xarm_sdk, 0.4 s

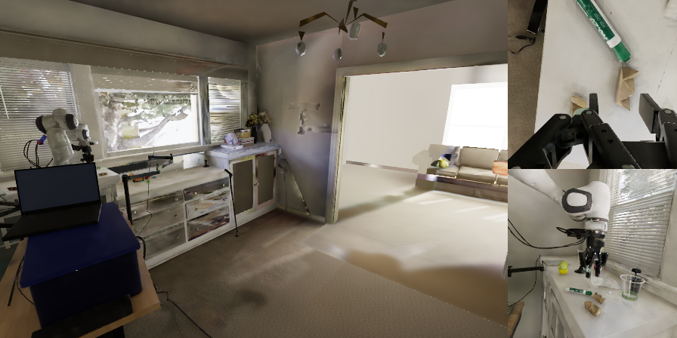R 466 -127 107, 1 -4 -100, 92 40 -1, 45. Camera -2048 -81 601, 79 -56 -25, -58 -82 0
arm.set_servo_cartesian([465.8, -126.9, 106.8, -179.5, 2.2, 113.7])
arm.set_gripper_position(434)

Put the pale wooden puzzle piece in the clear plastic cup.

arm.set_servo_cartesian([469.8, -175.9, 86.5, -180.3, -15.9, 113.5])
arm.set_gripper_position(429)
